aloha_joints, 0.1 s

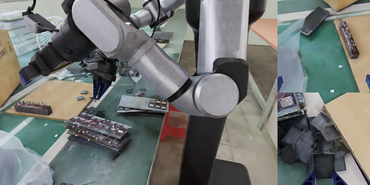R joints -63 -22 66 -84 -50 56 -81, 391 107 66, 24 48 -84, 90 -43 0, 22. L joints -4 27 21 -133 36 78 91, 439 316 245, 81 -11 -57, -14 -99 -1, 103. Camera 50 712 461, 23 -84 -49, -97 -26 0
[-0.071, 0.466, 0.364, -2.318, 0.634, 1.357, 1.588, 1.00, -1.094, -0.381, 1.158, -1.461, -0.876, 0.973, -1.406, 0.21]

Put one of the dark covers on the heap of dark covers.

[-0.071, 0.466, 0.364, -2.317, 0.634, 1.357, 1.588, 1.00, -1.087, -0.303, 1.180, -1.318, -0.863, 0.898, -1.452, 0.16]
